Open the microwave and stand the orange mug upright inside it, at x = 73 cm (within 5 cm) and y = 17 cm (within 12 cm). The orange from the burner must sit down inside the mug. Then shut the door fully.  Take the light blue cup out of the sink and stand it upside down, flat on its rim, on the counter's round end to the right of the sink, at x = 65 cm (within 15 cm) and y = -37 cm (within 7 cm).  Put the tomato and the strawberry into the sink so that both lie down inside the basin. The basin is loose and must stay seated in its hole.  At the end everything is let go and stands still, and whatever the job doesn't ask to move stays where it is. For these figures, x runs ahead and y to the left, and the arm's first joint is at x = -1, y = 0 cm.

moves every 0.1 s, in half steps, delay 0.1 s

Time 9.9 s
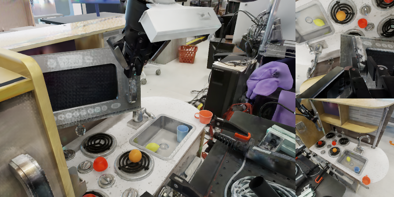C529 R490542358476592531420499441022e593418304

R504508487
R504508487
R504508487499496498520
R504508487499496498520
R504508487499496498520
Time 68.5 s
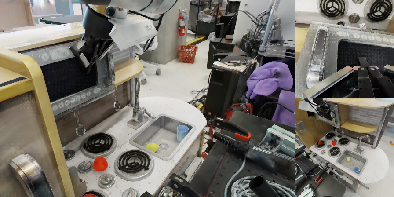C529 R457548375457587522455500411000e561430306

R479502508502508501500
R479502506502506501500
R482500505500506500500e489508501
R484500504e493506504
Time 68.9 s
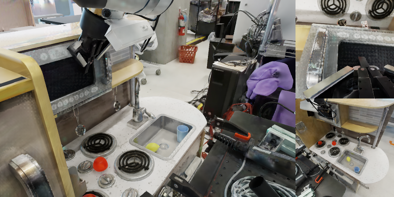C529 R455548377457587523453501412000e559432306

R487500502
R489500501
R489502501
R490502499
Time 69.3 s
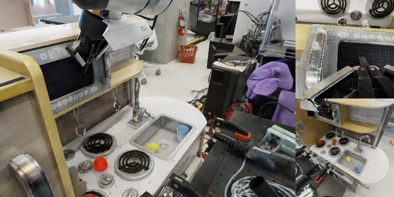C529 R455548377457587524452501412000e559432306

R492502500
R494502500
R494500500
R495498503
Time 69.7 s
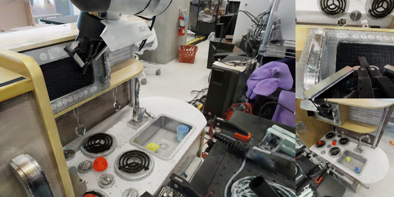C529 R454548377458587524451500413000e558432307

R495498503
R495498503
R503500497
R511502493
R531510480
R550520467
